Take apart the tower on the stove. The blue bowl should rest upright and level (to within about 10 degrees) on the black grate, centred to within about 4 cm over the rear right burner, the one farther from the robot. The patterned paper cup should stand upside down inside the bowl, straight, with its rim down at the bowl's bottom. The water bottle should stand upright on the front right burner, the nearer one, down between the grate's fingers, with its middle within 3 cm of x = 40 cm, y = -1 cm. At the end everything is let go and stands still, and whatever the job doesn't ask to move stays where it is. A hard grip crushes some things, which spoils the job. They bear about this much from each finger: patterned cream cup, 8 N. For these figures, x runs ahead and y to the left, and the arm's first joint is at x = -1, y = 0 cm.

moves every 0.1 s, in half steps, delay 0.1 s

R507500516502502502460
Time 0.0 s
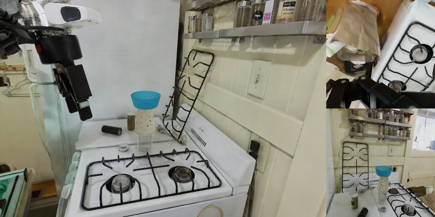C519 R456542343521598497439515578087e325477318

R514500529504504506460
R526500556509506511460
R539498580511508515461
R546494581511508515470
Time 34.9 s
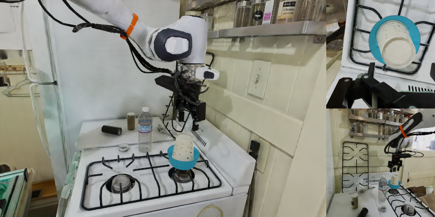C519 R523568402504600500455502589081e413468360

R421438549500500502475
R436468536500500502486
R432488537500500502495
R424500537
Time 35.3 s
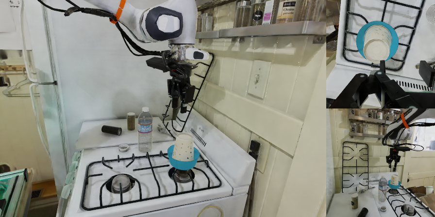C519 R515558409503600500455502589055e406464359

R413504544500498502500
R424502537
R420500539
R418500540502500502500
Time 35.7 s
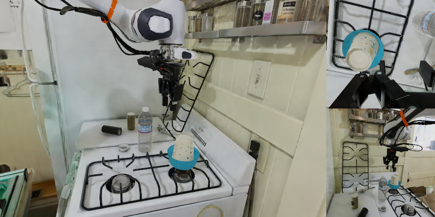C519 R506558416501600499455502589055e403463359

R415502542
R426500535
R432500531
R441500524
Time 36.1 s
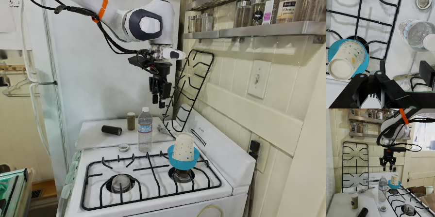C519 R496559423500600498455501589055e400462358

R447500522
R453500519
R461500517
R467500512
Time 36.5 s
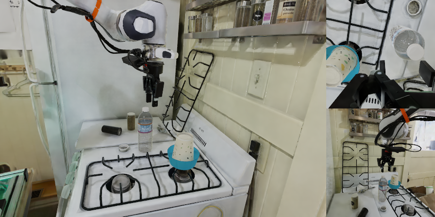C519 R490559427499600498455501589055e397461358

R474500508504498498500
R476500506
R478500507
R475500510
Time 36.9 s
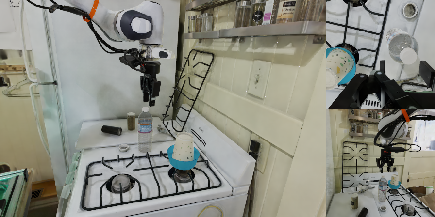C519 R487559428499600498455501589055e396460358

R473500512
R477500510
R480498505
R486498503
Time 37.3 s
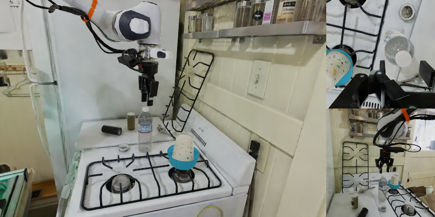C519 R485560429498600498455501589055e396460358

R488498501
R490498501
R490500501
R492498501
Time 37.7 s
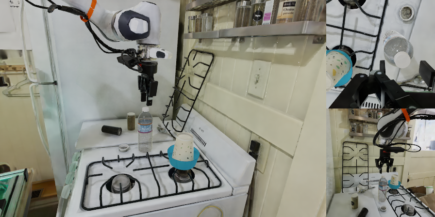C519 R485560430499600498454501589055e395460357

R494500500
hold
hold
hold
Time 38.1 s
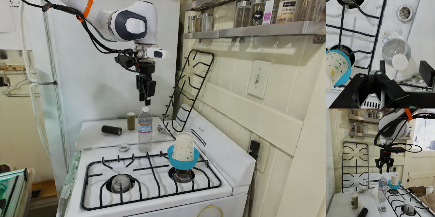C519 R483559430500600500454500589055e394459356

R504502500
hold
hold
R502500504
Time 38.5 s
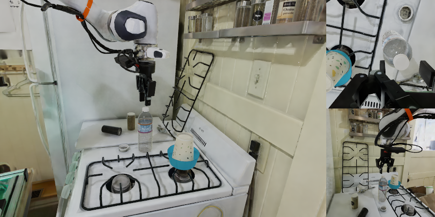C519 R484559429500600500454500589055e394459356

R502500504
hold
hold
hold
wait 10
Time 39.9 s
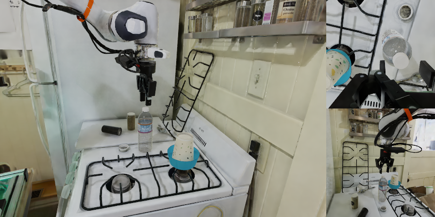C519 R484559430500600500454500589055e394460356

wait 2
R496512502
R494524504
R496524504
R496530506
R498530506
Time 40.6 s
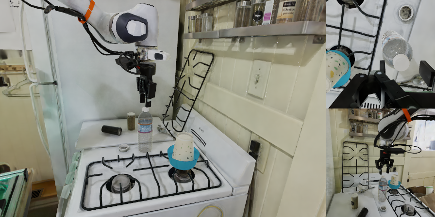C519 R484561430499600499454501589055e395460357

R498530506
R496528504
R494524504
R492524503
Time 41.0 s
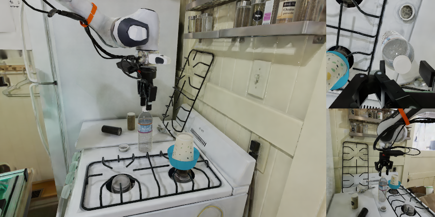C519 R484565430499600498454501589055e396461359

R492524501
R492522501
R492518501
R492512501
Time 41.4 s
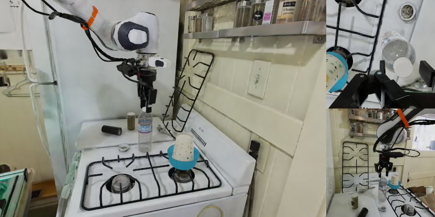C519 R484567431499600498454501589055e397461359

R492508501
R492506501
R492506501502500498460
R492504499502500498460
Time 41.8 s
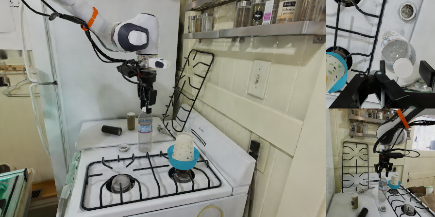C519 R484568431499600499454501589053e397461359

R494502498502500500460
R494498498502500500460
R496494496500500500468
R494502496500500500472
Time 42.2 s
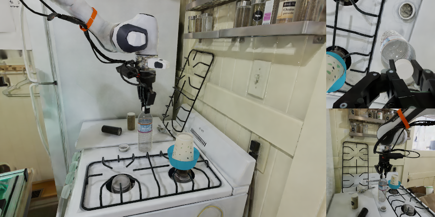C519 R484569431500600500454500589028e397461359

R498500498500500500472
R498500498500500500473
hold
hold
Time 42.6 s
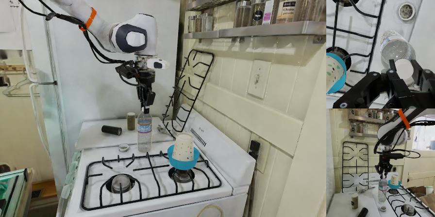C519 R484569431500600500454500589028e396461358

R500486498
R500470498
R498440496
R497410492
R488404467
R480408443
R484432447
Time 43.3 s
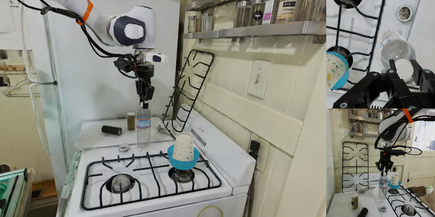C519 R482561429500600501454500589028e393459356

R479460429
R474480418
R470490408
R467490400
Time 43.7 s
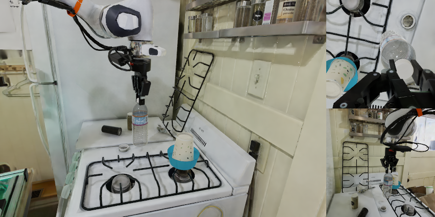C519 R479557421499600501455499589028e387457349

R467486396
R471484400
R471484398498496494490
R475486401498496494490
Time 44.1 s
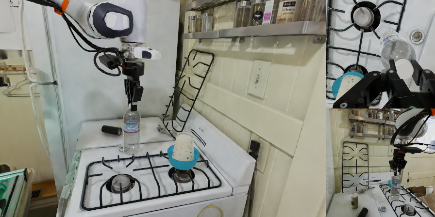C519 R473558408497600501456498590028e380456342

R478486407497496492490
R487484427497496492490
R492484438499496492490
R498484448499496492490
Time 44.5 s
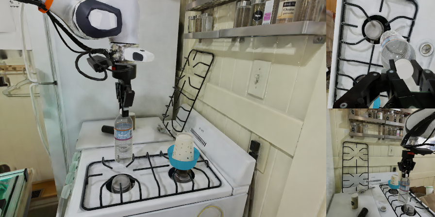C519 R468559396497600500456498590028e373456335

R503484452497496492490
R507484457497498492490
R509482461497498492490
R512482467497498492490
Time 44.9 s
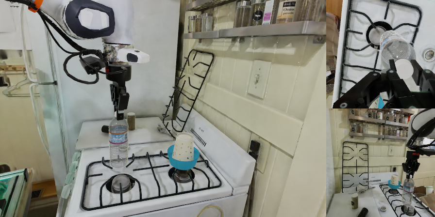C519 R465560391497600501456498590028e369457332

R514482467497496492490
R514482469497496492490
R514482469497496492490
R516482473497496492490
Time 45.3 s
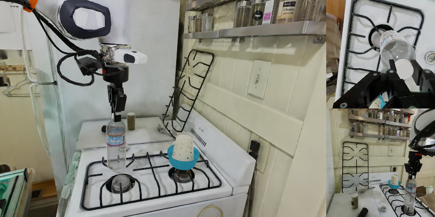C519 R464560388497600501455498590028e366457330

R519480479497498492490
R521480483497498492490
R523480484497498492490
R523480486498498494490
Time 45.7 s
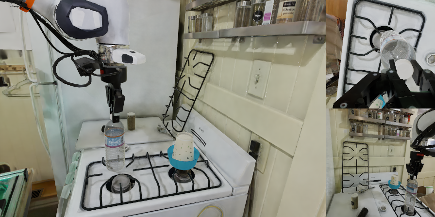C519 R463560387497600501455498589028e365458329

R523480486498498494490
R521482489498498494490
R518484493
R512488499
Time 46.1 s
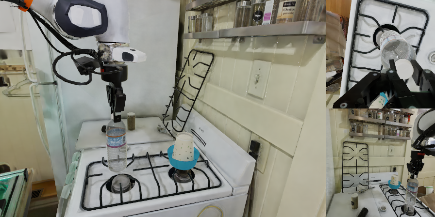C519 R465559385500600500455500589028e364458328

R506494502
hold
hold
hold
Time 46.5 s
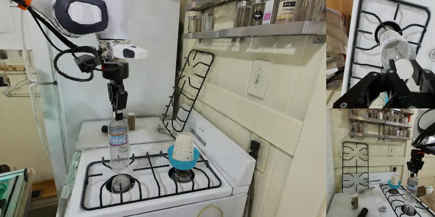C519 R466557385501600500455500589028e364458328

hold
hold
hold
hold
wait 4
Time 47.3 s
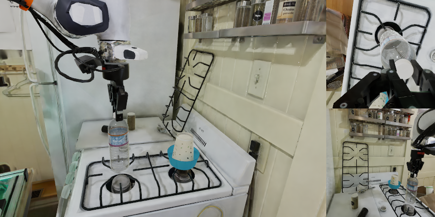C519 R466558385501600500455500589028e365458329

hold
hold
hold
hold
hold
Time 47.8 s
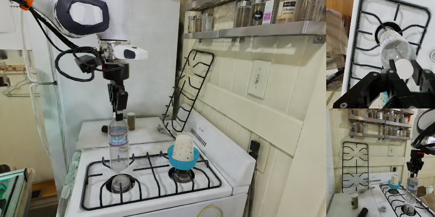C519 R466558385500600500454500589028e365458329

hold
R498506500
R498512500
R498514500
R498520500
R496524500
R496524500
R498526500
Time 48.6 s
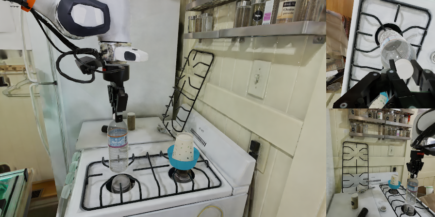C519 R466559385499600499454501589027e366457329

R498528502
R500528502
R502530504
R504532504504500496490
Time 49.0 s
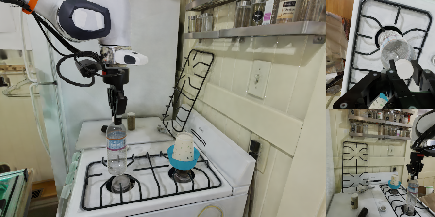C519 R465561385498600498454501589027e366457330

R504530504504500496490
R504530502504500496490
R502532502504500496490
R500532500504500496490
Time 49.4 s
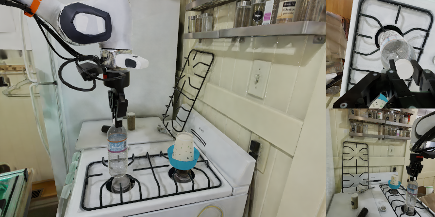C519 R466563385498600498454501589027e367457331

R498534500
R498536500
R498534500
R500532498
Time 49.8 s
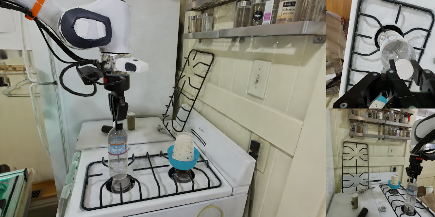C519 R466566385498600498454501589027e368457331

R500530498
R500530498
R500530498
R500526498
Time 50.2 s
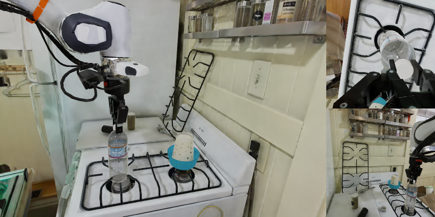C519 R466568385498600498454501589027e369457332

R500520498
R500518498
R500516498504500496490
R500514498504500496490
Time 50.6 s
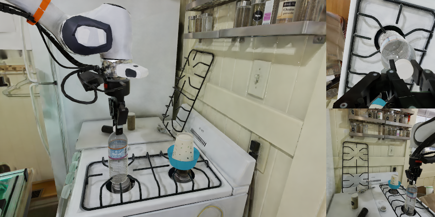C519 R466569385498600498454501589027e370457333

R500514498504500496490
R500512498
R500508496
R498506496
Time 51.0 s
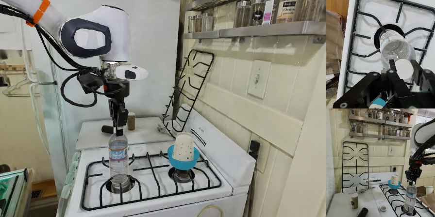C519 R466571386499600499454501589027e370457332

R498506496
R498506496
R498506496500500500540
R498506498500500500540
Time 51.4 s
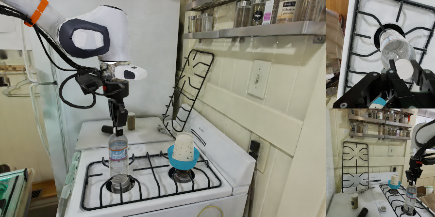C519 R466571385500600500454501589027e369457332

R498506498500500500540
R498502498500500502540
R500486500500500502535
R502472502500500500526
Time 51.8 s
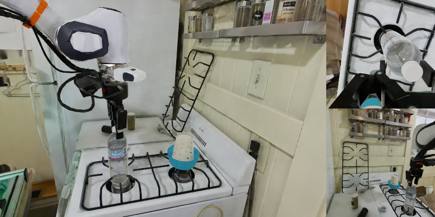C519 R465572385500600500454500589059e369457331

R502446504500500500517
R502422502498500502507
R498410500
R494406500
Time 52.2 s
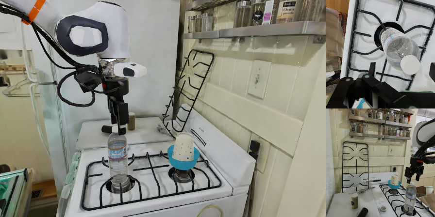C519 R466567385501600501454500589080e367457330

R492422501
R490440501
R490460503
R490474503
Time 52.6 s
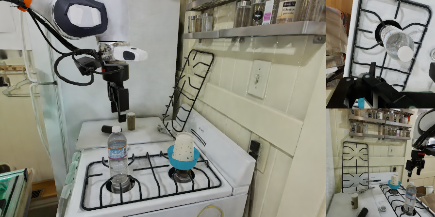C519 R467558385502600501454500589080e364458328

R490482503
R490484503
R492484503
R494486502
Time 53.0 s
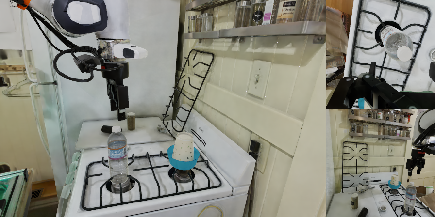C519 R466556385501600501454500589080e364458328

R496490502
hold
hold
R500504500
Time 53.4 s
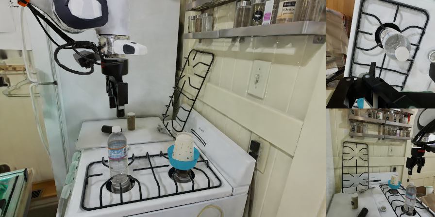C519 R465554385500600499453501588080e364458328

R502504500
R502504500
R502504500
hold
hold
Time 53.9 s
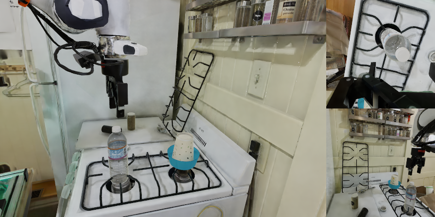C519 R465555385499600499454501589080e364458328

hold
hold
hold
hold
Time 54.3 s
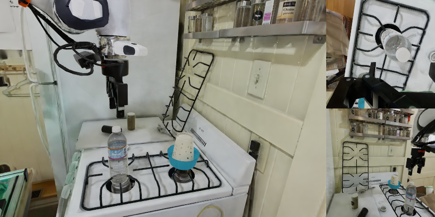C519 R465555385499600499454501589080e364458328

hold
hold
hold
hold
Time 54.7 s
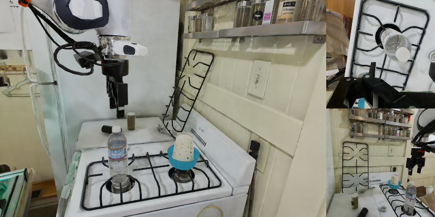C519 R465555385499600499454501589080e364458328

hold
hold
hold
hold
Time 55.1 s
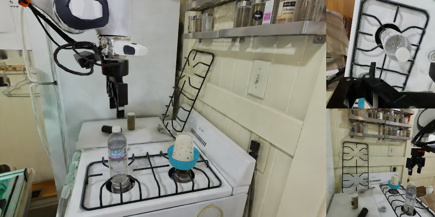C519 R465555385499600499454501589080e364458328

done
